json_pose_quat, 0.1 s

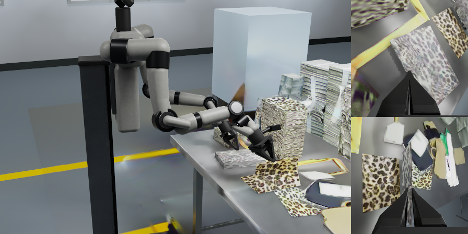R 562 -329 122, 54 -35 -77, 11 -87 47, 8. L 531 -21 38, 39 -46 -80, -47 -84 26, 0. Base. Camera -118 -1677 834, 20 92 -34, 98 -21 0
{"right": {"position": [0.562, -0.329, 0.122], "rotation": [0.219, 0.933, 0.121, 0.260], "gripper": 0.008}, "left": {"position": [0.531, -0.021, 0.038], "rotation": [0.195, 0.927, -0.200, 0.251], "gripper": 0.000}, "base": [0.000, 0.000, 0.000]}

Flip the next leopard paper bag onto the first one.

{"right": {"position": [0.558, -0.321, 0.118], "rotation": [0.244, 0.925, 0.131, 0.260], "gripper": 0.000}, "left": {"rotation": [0.195, 0.927, -0.200, 0.250]}}
